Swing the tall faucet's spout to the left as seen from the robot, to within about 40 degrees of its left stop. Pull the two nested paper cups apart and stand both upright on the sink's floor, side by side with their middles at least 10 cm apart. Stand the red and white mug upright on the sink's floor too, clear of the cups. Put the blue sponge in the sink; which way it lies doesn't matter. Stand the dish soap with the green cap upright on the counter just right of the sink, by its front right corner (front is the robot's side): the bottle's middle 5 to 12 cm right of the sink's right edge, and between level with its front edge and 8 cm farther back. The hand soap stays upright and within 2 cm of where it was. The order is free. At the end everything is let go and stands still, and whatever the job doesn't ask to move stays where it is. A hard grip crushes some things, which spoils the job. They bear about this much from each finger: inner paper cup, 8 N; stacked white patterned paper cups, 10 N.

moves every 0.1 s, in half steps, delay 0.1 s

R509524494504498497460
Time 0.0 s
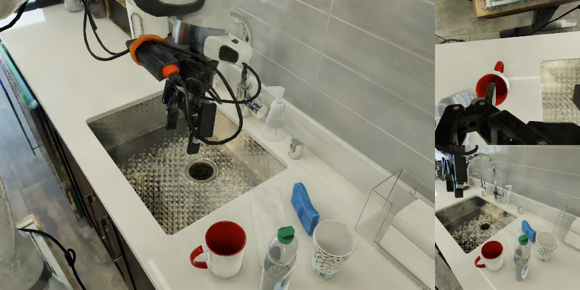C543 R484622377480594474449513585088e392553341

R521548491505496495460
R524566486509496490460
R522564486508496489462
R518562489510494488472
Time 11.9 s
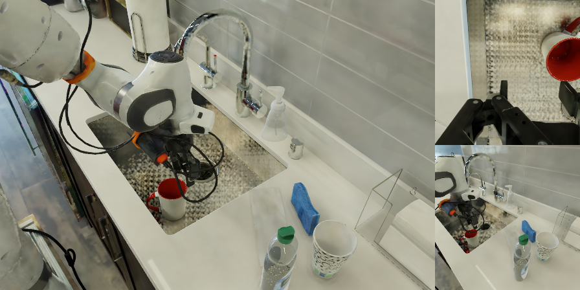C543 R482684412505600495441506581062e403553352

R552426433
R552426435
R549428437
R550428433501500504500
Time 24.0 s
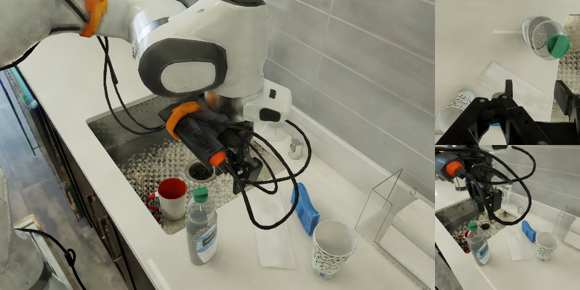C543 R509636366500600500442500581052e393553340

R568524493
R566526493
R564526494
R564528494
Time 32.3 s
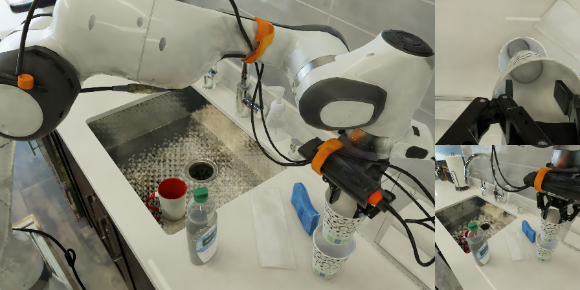C543 R562648361500600499442501581052e443568356

R473484557
R473506557
R473506559
R473508557
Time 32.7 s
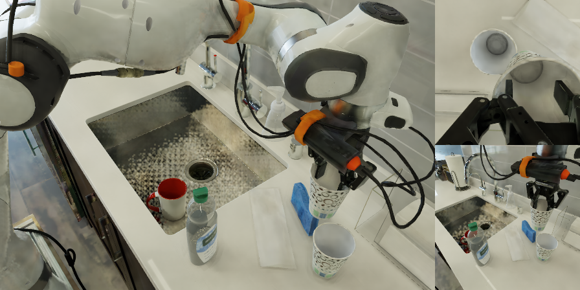C543 R556645374500600499442501581052e439565358

R473512557
R475520555
R473522555
R472522553
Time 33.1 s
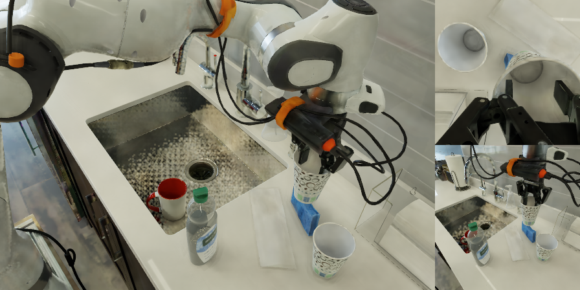C543 R551648386500600499442501581052e435564360

R473522555
R475524555
R474526553
R476528551
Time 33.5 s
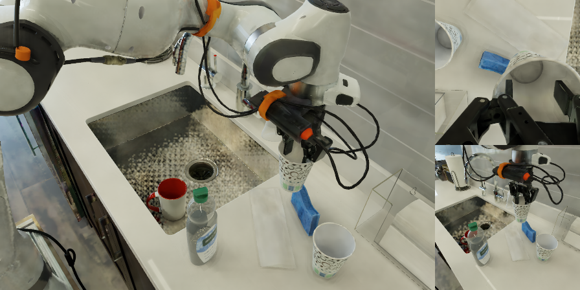C543 R545653398500600499442501581052e433563362

R476528553
R476528553
R476530553
R478532552
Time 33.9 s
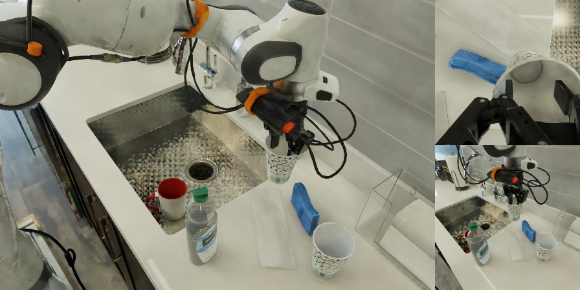C543 R539658409500600499442501581052e432563365

R478534552
R480534550
R480536550
R480536550
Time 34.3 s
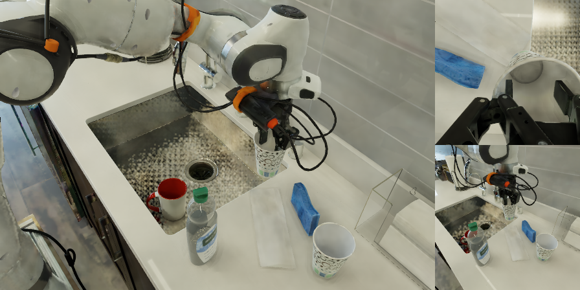C543 R534666420500600499442501581052e432564368

R482538550
R483540547
R485544547
R485548545
